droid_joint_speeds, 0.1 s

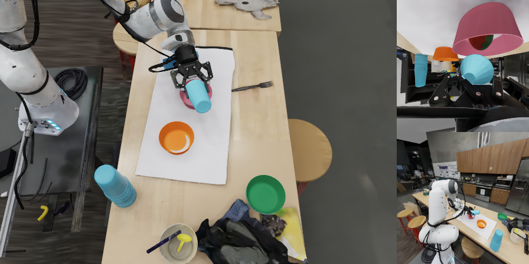R joints 33 20 -13 -128 -71 108 146, 531 -41 103, 22 -90 -38, 97 24 0, 71. Camera 493 -591 902, 3 45 -89, 100 -7 0

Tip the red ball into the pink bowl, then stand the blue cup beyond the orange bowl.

[0.03, 0.00, -0.02, -0.01, 0.01, 0.00, 0.00, 0.66]
